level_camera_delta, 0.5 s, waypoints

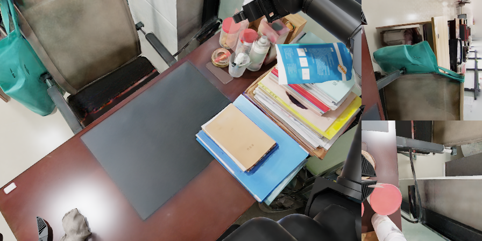R 194 744 715, -34 82 46, 80 0 60, 4. L -409 759 59, -37 27 89, 92 0 38, 94. Camera 965, 0 91 41, 100 0 0

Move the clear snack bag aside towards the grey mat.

R397496441500499500496
